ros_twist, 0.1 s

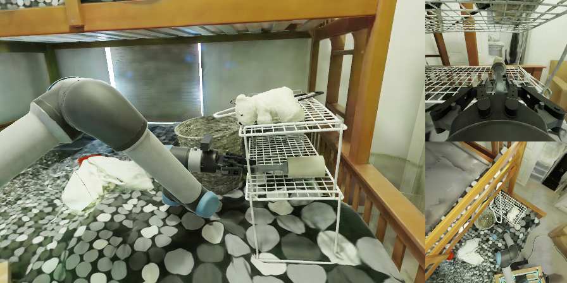R 773 44 198, 70 -71 -8, -71 -71 1, 45. Camera 250 -473 532, 56 76 -32, 80 -60 -3

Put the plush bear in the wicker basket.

twist: {linear: {x: -0.198, y: 0.161, z: 0.037}, angular: {x: 0.09, y: 0.11, z: 0.16}}
gripper: {position: 0.045}
